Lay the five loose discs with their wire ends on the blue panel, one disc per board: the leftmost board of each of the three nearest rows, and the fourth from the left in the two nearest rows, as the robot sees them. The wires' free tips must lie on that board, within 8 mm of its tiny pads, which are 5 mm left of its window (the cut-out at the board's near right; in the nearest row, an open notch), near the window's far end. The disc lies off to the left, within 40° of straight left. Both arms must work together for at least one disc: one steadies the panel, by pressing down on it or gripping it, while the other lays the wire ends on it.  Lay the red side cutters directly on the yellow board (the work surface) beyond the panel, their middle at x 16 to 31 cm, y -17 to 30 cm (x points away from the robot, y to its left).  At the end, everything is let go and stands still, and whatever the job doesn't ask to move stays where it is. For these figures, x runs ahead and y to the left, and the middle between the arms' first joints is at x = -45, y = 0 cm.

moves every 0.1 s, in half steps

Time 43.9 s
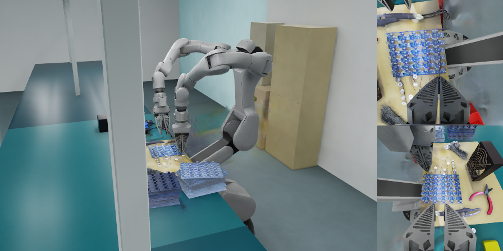C520 R460687717510591459403500475029e492578820 L488699679499600499598501518001e530554637

L503504510501498498505
L502506507500498500505
L501508504500500500505
L502508507500500500505
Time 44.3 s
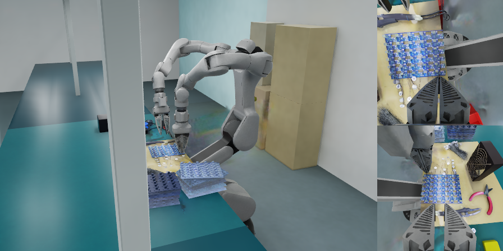C520 R460687717510591459403500475029e492578820 L488700680499600499598501518001e529556638

L502508507500500500505
L502508507500500500505
L501506504500498500505
L499502502500498500505
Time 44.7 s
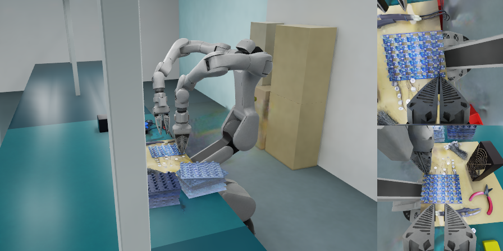C520 R460687717510591459403500475029e492578820 L488701681499600499598501518001e528557638

L500500500500500500505
L500500500500500500505
L500500500500500500505
L502504501500500500505
L503508499500500500505
L503510499501500498505
L503510499501500498505
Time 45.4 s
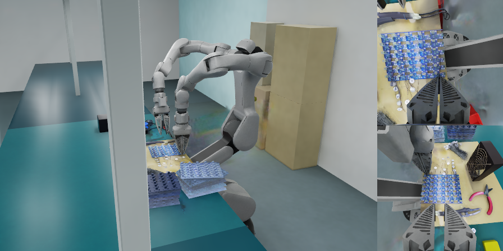C520 R460687717510591459403500475029e492578820 L488702681499600499598501518001e528557638

L502506501500502500505
L502504501500502500505
L500502500500500500512
L500502500500500500512
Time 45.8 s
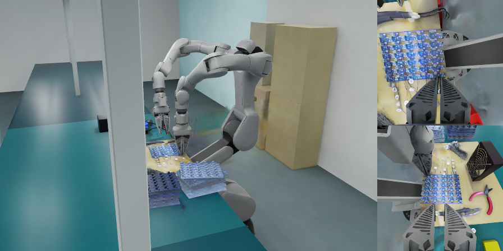C520 R460687717510591459403500475029e492578820 L489703681499600499598501518008e528558638

L500502500500500500508
hold
hold
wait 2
L500488500
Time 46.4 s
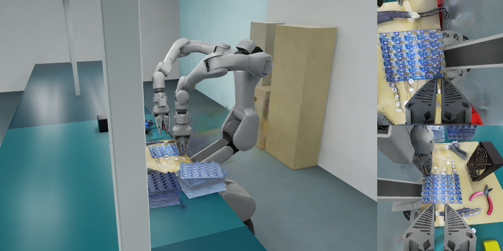C520 R460687717510591459403500475029e492578820 L489703681499600499598501518012e528557638

L500474500
L513470475500498500500
L523472449500494500500
L529484432500492500500
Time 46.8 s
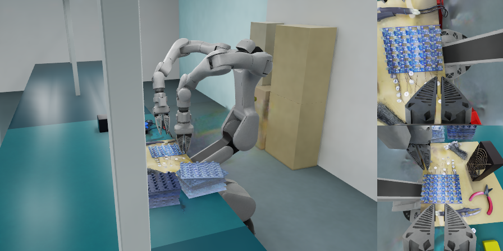C520 R460687717510591459403500475029e492578820 L491699676500600499598501520012e531554634

L526492433500492500500
L527498435500492500500
L514496460
L514496460502496501500
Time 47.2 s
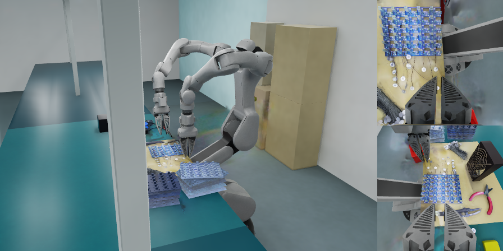C520 R460687717510591459403500475029e492578820 L497699663500600498597501525012e538552626

L523498447502494501500
L527498442500494500500
L515496463
L510496472502496501500e528502476
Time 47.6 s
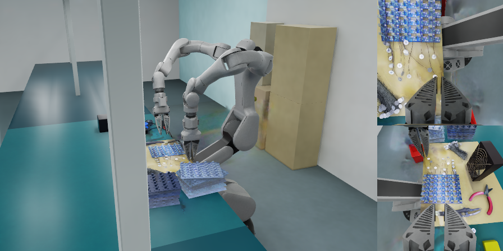C520 R460687717510591459403500475029e492578820 L501699654500600498596501527012e544551620

L513498471e528504474
L516500472500496500500
L510496478
L505496480
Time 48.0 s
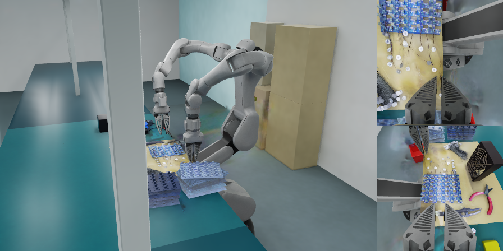C520 R460687717510591459403500475029e492578820 L503699648500600498596501529012e549552616

L503496491502498501500
L505498493
L505498491
L505498493
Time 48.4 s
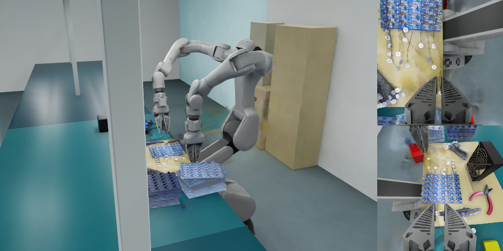C520 R460687717510591459403500475029e492578820 L504700646499600499595501531012e551552615

L503496492
L505498493500498500500
L505498493
L502498494
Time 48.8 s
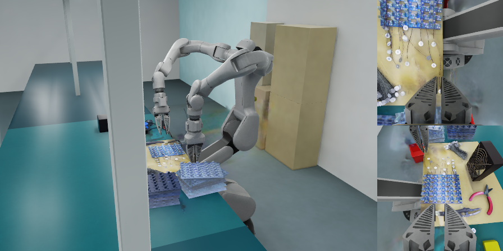C520 R460687717510591459403500475029e492578820 L505700644499600499595501531012e552552614

L501496496
hold
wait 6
L501510498
L501522498
